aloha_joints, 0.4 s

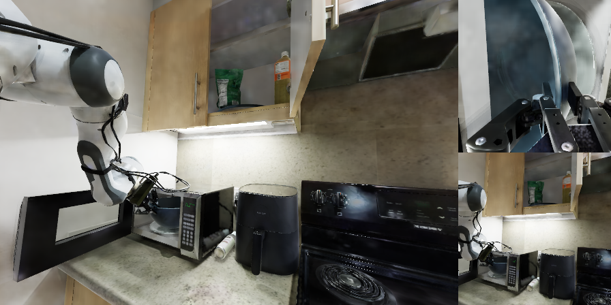R joints 33 34 0 -96 -75 147 10, 700 372 172, 74 -15 -65, -66 4 -75, 24. Camera 74 -257 399, 92 37 8, 37 -93 3
[0.576, 0.585, -0.001, -1.675, -1.303, 2.568, 0.173, 0.27]

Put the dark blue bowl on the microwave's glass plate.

[0.606, 0.621, -0.025, -1.629, -1.357, 2.544, 0.253, 0.28]
